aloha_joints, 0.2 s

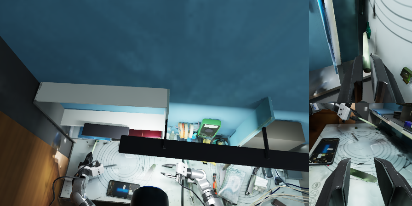R joints -22 -44 30 6 41 -14 60, 231 -39 96, 9 99 -13, 100 -9 -1, 29. L joints -6 25 51 5 63 -46 -34, 280 330 59, 89 1 -45, -45 0 -89, 8. Camera 30 1 1137, 47 3 -88, 8 -100 1
[-0.107, 0.439, 0.885, 0.083, 1.091, -0.802, -0.599, 0.10, -0.392, -0.762, 0.519, 0.105, 0.720, -0.251, 1.051, 0.36]

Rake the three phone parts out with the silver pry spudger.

[0.073, 0.453, 0.970, 0.061, 0.968, -0.930, -0.578, 0.00, -0.392, -0.762, 0.519, 0.105, 0.720, -0.251, 1.051, 0.36]
